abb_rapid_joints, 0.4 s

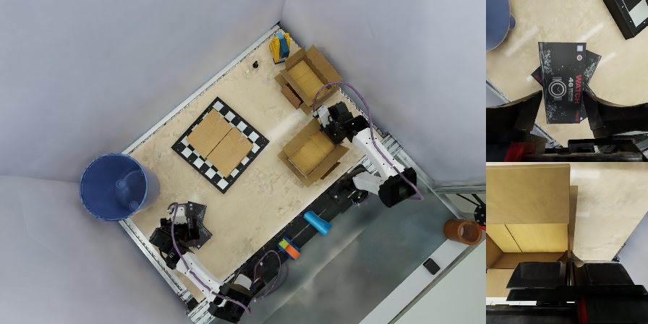R joints -14 75 54 -59 -3 -16, 205 -355 105, 17 1 -99, 5 -100 0, 2. L joints 16 93 62 -39 23 47, 334 355 82, 40 -29 -87, -58 -81 1, 86. Camera 276 84 1353, 8 -7 -99, -66 -75 0
T_ROB_R: MoveAbsJ [-14.0,75.4,54.2,-58.9,-2.7,-16.4], vmax, fine, tool0;
T_ROB_R: g_MoveTo 2.1;
T_ROB_L: MoveAbsJ [16.1,93.3,62.0,-38.6,23.2,46.8], vmax, fine, tool0;
T_ROB_L: g_MoveTo 86.4;

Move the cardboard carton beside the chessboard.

T_ROB_R: MoveAbsJ [-14.0,75.1,54.6,-60.2,-2.8,-16.3], vmax, fine, tool0;
T_ROB_R: g_MoveTo 0.0;
T_ROB_L: MoveAbsJ [16.0,93.3,62.0,-39.0,23.1,46.8], vmax, fine, tool0;
T_ROB_L: g_MoveTo 85.7;
